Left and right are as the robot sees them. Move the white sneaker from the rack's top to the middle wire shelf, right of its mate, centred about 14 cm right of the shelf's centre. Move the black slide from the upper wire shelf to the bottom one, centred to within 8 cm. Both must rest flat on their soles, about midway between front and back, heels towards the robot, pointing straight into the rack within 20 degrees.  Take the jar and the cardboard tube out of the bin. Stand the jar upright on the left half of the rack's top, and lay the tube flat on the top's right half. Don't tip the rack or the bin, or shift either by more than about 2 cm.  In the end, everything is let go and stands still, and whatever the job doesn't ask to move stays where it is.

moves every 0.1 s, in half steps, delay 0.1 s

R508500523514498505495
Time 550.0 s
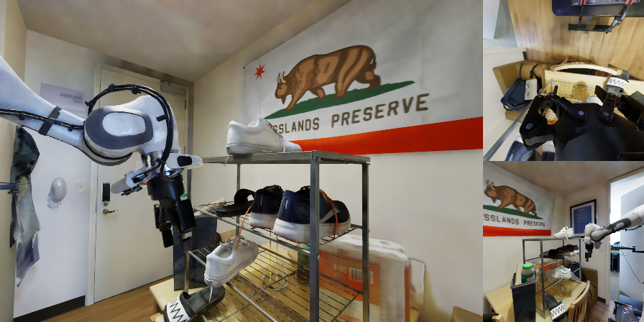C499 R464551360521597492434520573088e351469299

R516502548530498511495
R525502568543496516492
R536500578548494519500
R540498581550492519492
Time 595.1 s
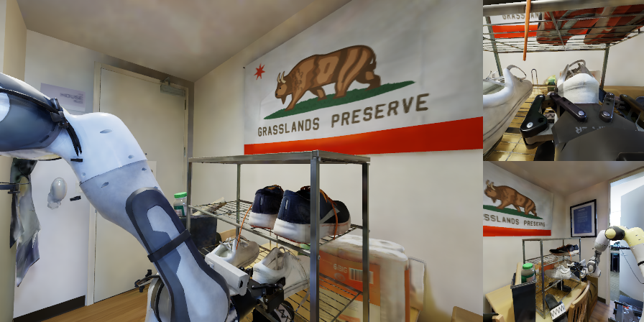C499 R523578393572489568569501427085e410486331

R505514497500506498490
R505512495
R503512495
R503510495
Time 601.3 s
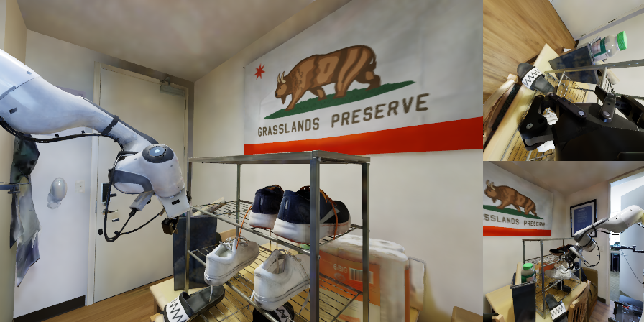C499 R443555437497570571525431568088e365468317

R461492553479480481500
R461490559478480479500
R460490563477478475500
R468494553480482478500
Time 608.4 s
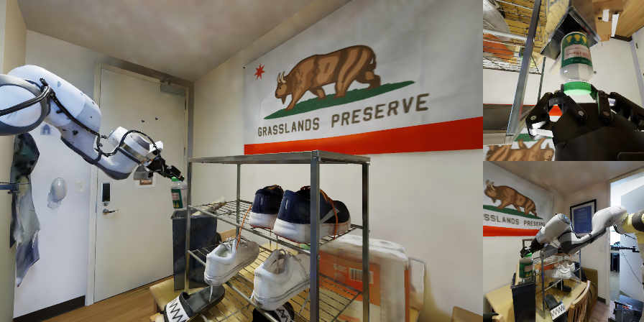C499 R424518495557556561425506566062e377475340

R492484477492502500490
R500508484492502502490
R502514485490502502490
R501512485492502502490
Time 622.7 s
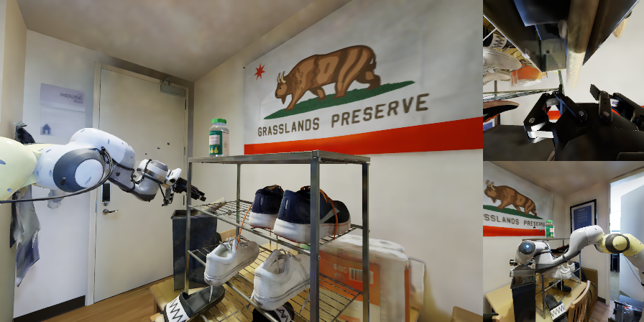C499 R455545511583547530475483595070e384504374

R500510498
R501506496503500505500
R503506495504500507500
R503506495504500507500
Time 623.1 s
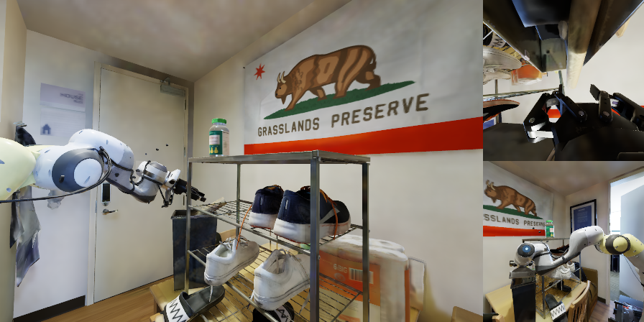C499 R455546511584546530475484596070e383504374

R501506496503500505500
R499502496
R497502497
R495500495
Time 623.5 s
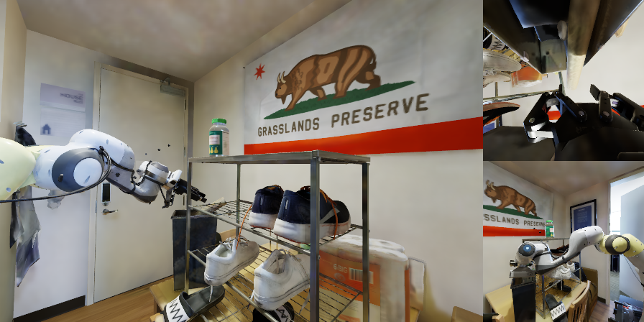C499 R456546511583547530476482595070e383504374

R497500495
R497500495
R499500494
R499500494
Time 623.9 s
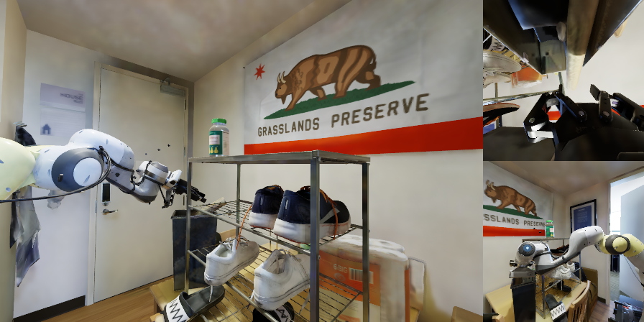C499 R455546511582548530476481595070e383504374

R499500494
hold
hold
hold
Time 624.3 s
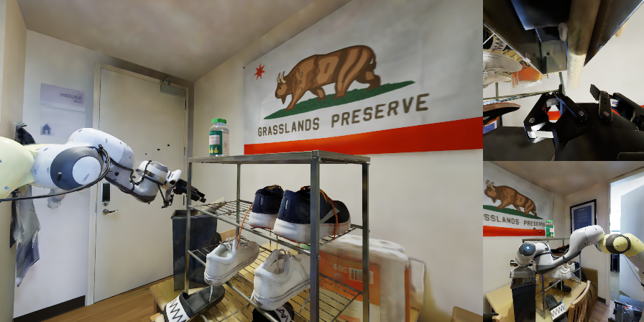C499 R455546511583548530476482595070e383503374

hold
hold
hold
R526512514501498498500
R551526524503496495500
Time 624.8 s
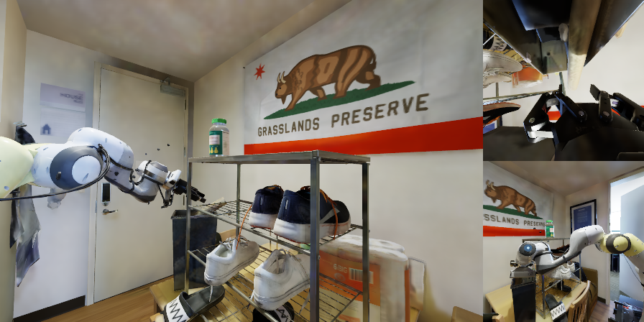C499 R455546510582548530476482595070e383503374

R565536531505494495500
R580546542505494495500
R587546551504496493500
R567532547504498493500
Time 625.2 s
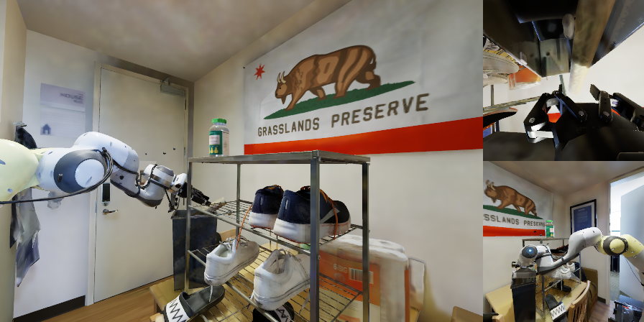C499 R463551512582548532474480595070e386507375

R554524544502498493500
R545516542502496491500
R533506535500496492500
R528502528501496494500
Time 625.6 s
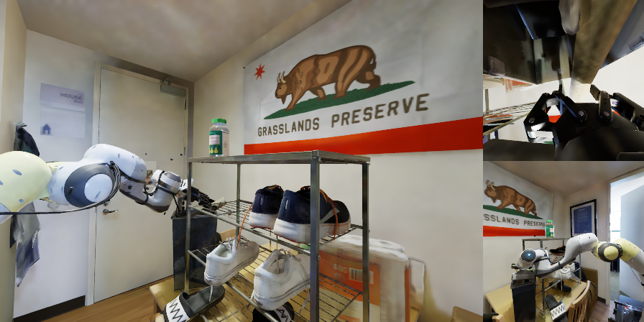C499 R469556515582547533474479594070e389515378

R520498522499498494500
R516500517
R514500515
R514502513
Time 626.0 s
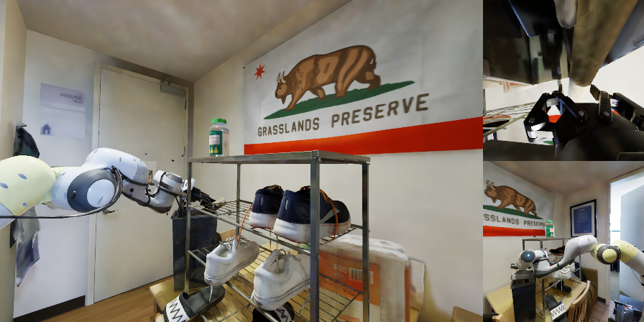C499 R471556517582546534473479594070e390518380

R511500512499500496460
R512498507501500498460
R511498503501502498460
R510496500502502500460
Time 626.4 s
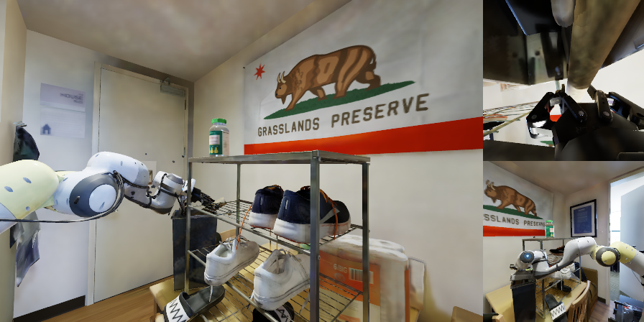C499 R471556518582545535471480594053e390521381

R505498497502502500460
R503498497502502500461
R501498496500502500466
R501498496500502500466
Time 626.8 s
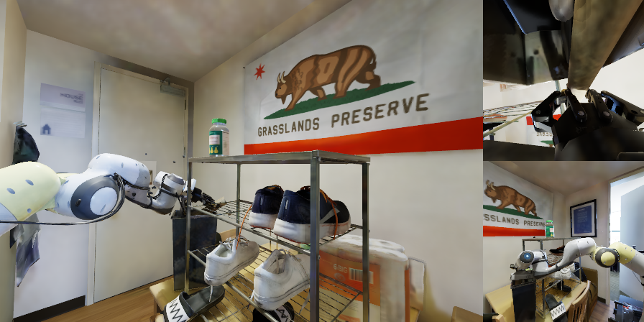C499 R472556519583545535472480594034e390522381

R501498496500502500466
hold
hold
hold
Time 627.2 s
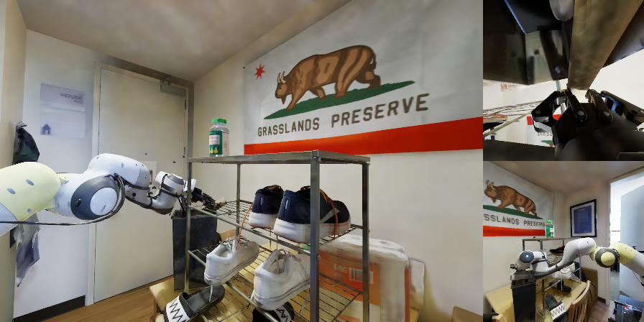C499 R472556518583545534472480594034e390522381

hold
R491472498
R483446496
R474422494
R467402492
R452382487
R438372482
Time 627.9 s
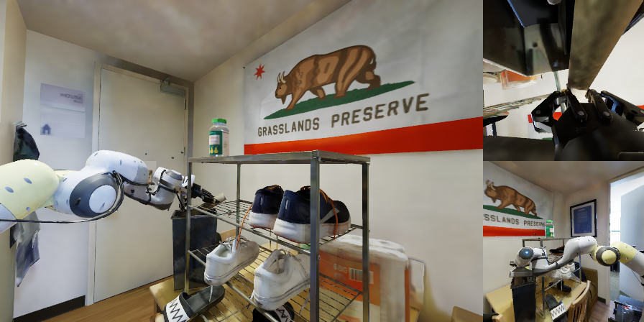C499 R471548518583544534473479594034e389519380

R422370478
R415372471
R430412474495498503490
R453450477495498505490
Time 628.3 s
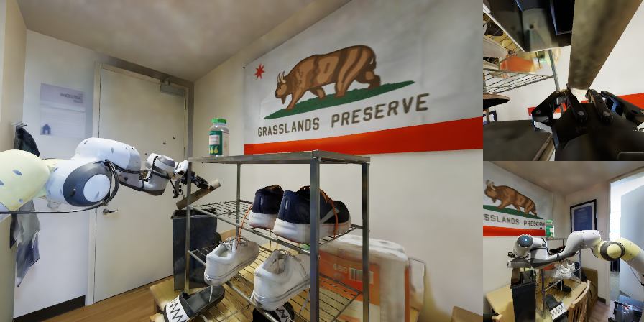C499 R462530518584542534473478594034e386513378

R474484480493498506490
R487502482493498506490
R490502484493498506490
R490498486495498505490
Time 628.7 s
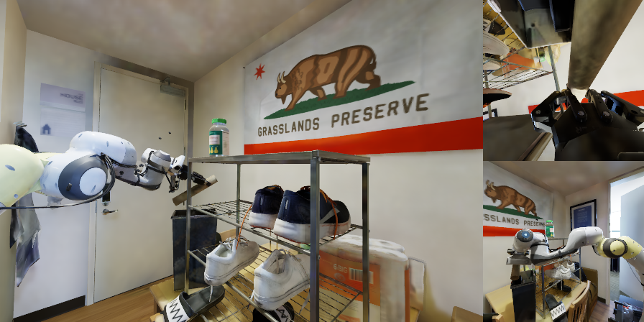C499 R459526517584542534473478594034e384509377

R488492486
R491490490
R494494493
hold
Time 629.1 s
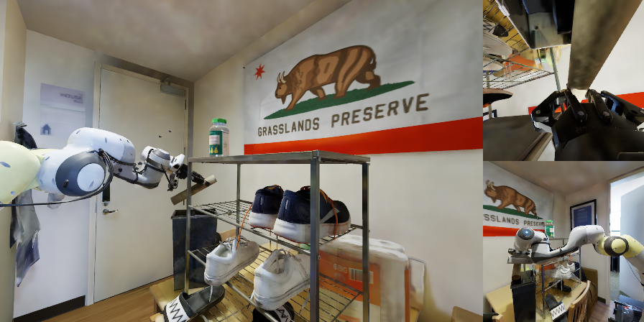C499 R458526515583545534473479594034e384506376

hold
R499504504
R499502506
R499500506
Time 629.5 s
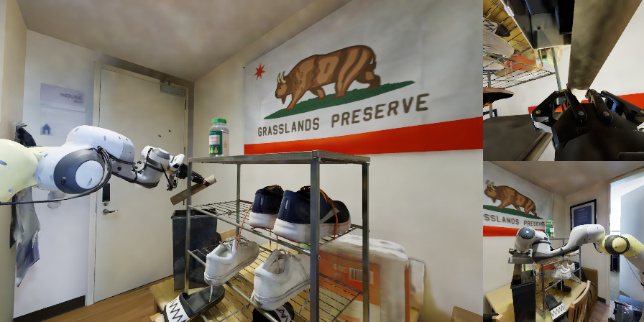C499 R458526514583545533473480594034e383505375

R500498508
R500498508
R499498506
R501498506
R501498504
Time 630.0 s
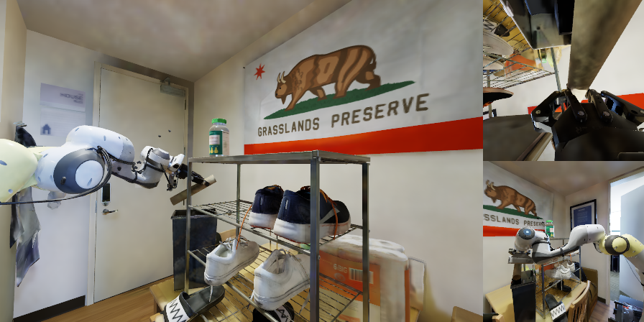C499 R458526514583545534472480594034e383505375

R503500503
R503500503
R501500504
R501500504
R501500504
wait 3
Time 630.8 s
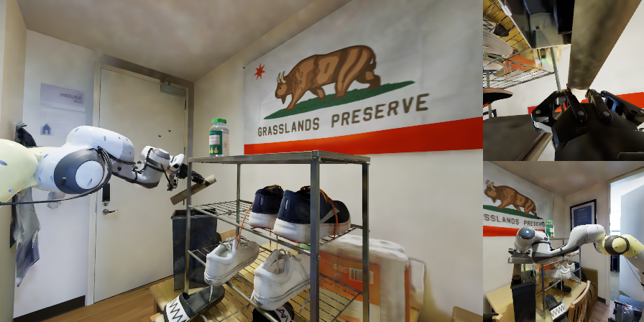C499 R458526515583545534472480594034e383505375

hold
hold
hold
hold
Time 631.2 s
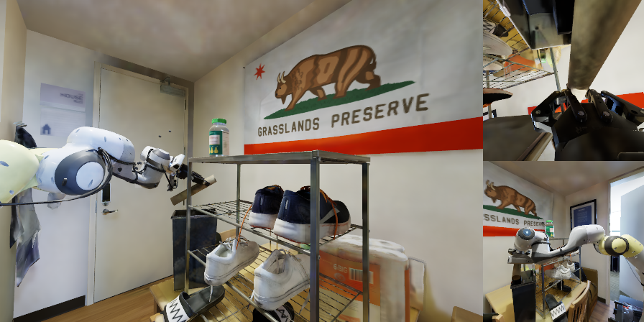C499 R458526515583545534472479594034e383506375

hold
R479462474500504500490
R459426450500506502490
R441392426500510502490
R427376405499512504490
R420376392498514507490
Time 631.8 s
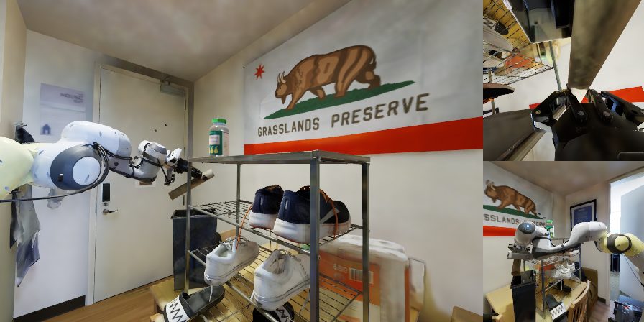C499 R454515512584543534474477594034e381502373

R420384386498514507490
R429394379496514507490
R437400376496514507490
R449406366496514509490
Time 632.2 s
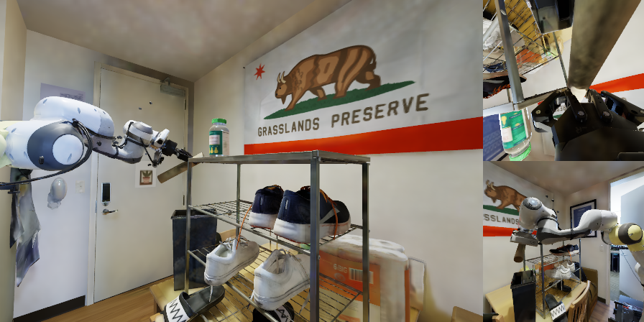C499 R444494500585544529481474595034e375490364

R457410360496516509490
R470414351496518509490
R476420345496520509490
R485438355496518509490
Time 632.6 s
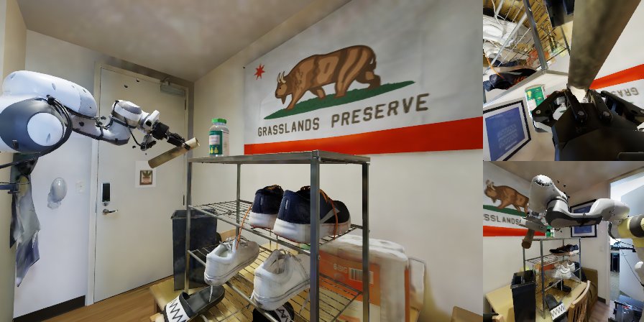C499 R439478483585547523491470595034e372482354

R492454368496516509490
R501466378496514507490
R503482404495510505490
R508486407495510505490
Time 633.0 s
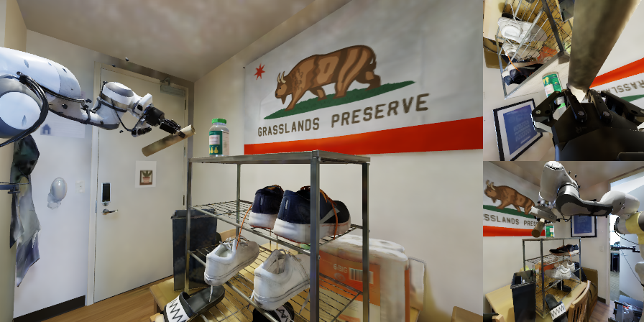C499 R438467467585550517500468595034e369476345

R511488403496512507490
R515484393496514507490
R511488409498512507490
R516488405498512507490
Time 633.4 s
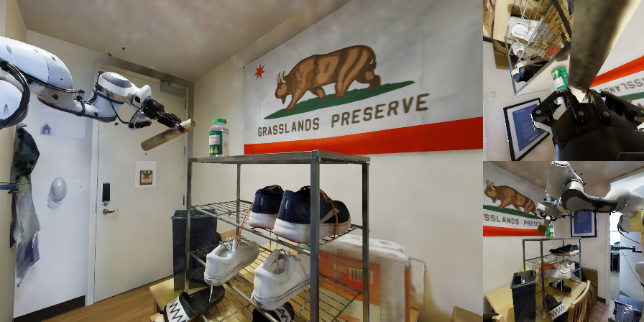C499 R441463457584552512507466594034e368474339

R521492402498512507490
R528492394498514509490
R521496410498512507490
R525500409498512507490
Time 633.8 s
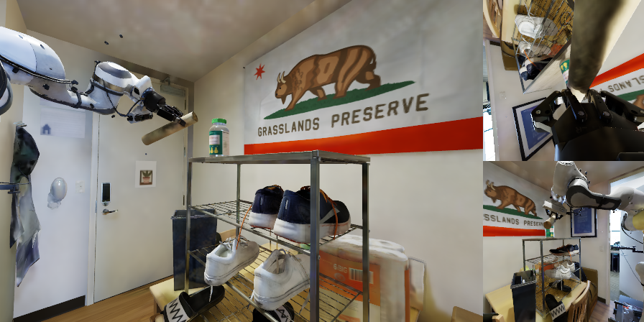C499 R445459446584554508514464592034e368472333

R529502408498512509490
R538504402498514509490
R531506416498512509490
R535510415498512509490
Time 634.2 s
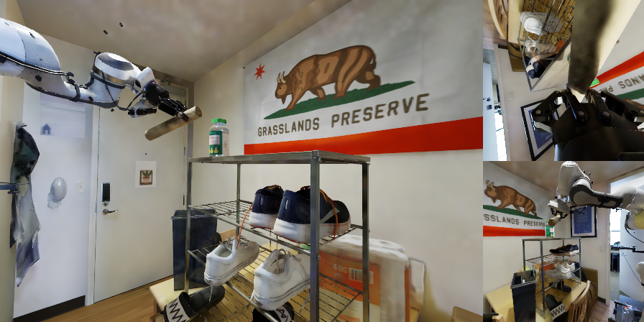C499 R452456435582557504522463590034e368470329

R539514416498512509490
R548514410498514509490
R537514425498512509490
R540518426498510509490
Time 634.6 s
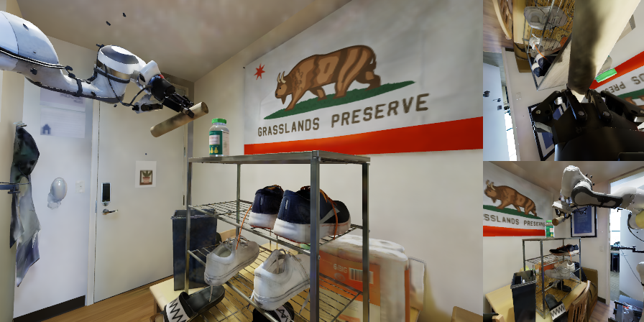C499 R459456426581559499530461587034e368470326

R544520427498510509490
R553522421500512510490
R542520434500510508490
R546522437500508508490
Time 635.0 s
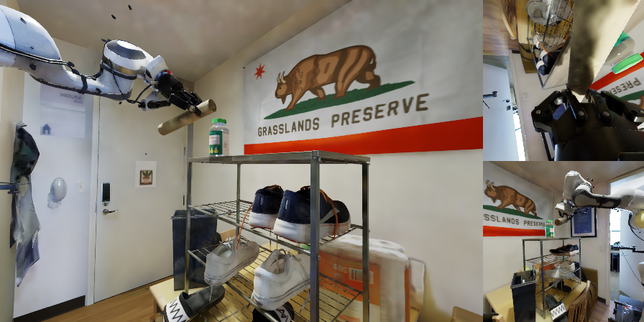C499 R468457416578562494538461584034e369469324

R551522440500508508490
R561526438502508508490
R549522449502506508490
R554524452502506508490
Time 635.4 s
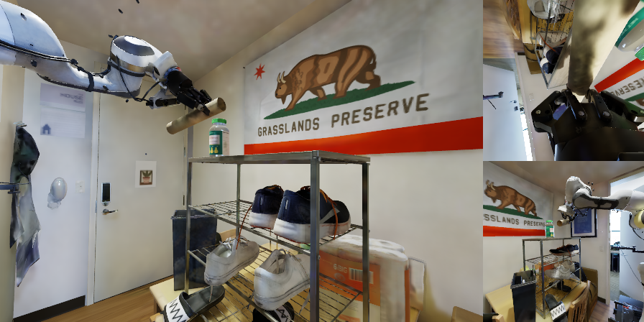C499 R477458408576564490544460580034e371469323

R558526453502508508490
R568528448502510508490
R558526459502506508490
R560524460502506508490
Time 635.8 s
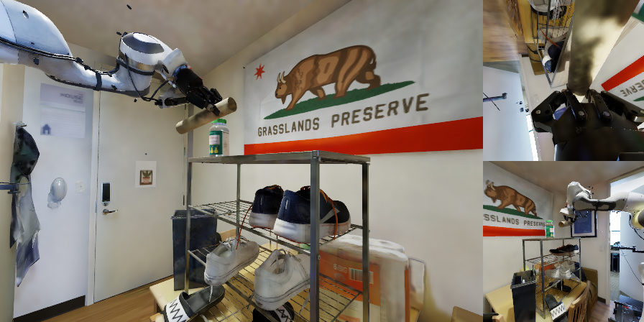C499 R486461400573567487551460576034e373470323

R564522460502508508490
R571520454504510507490
R561516464502506508490
R565520463502506508490
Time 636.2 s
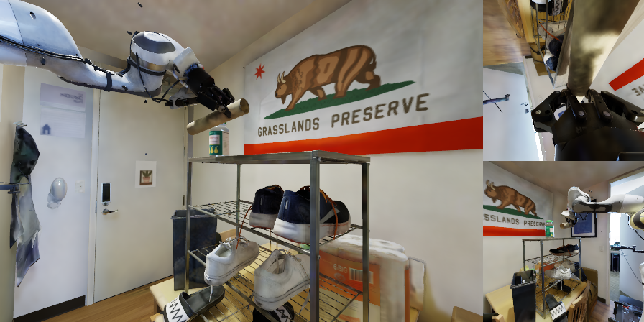C499 R495464393570569484556460572034e376470324

R567522463504508507490
R576526459504510507490
R564522468503506505490
R566528467503506505490
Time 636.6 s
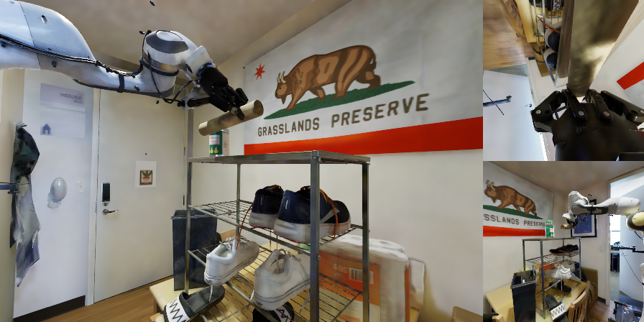C499 R505467387567571481561460568034e380471326

R568532467504506507490
R573536462504508507490
R562530468501506506490
R565536472501506506490
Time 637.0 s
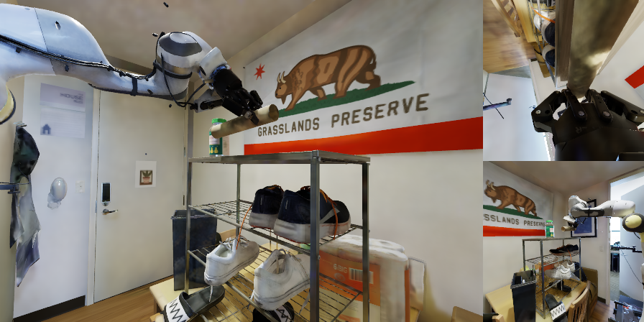C499 R514471381565573479566460564034e385473328

R566544474503506505490
R571550470504506507490
R559542473503504505490
R560544475503504505490
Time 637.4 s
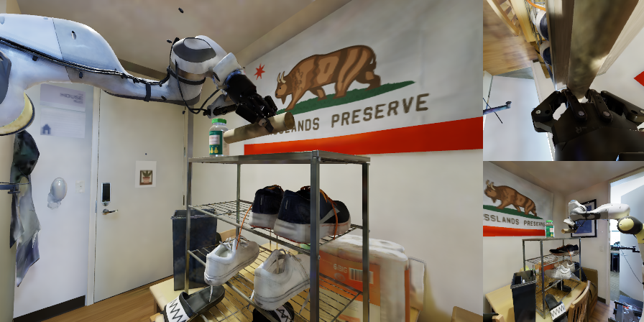C499 R523477377562575477570460560034e390476331

R554542478503504503490
R551542479503504503490
R547538480
R539532482503502503490
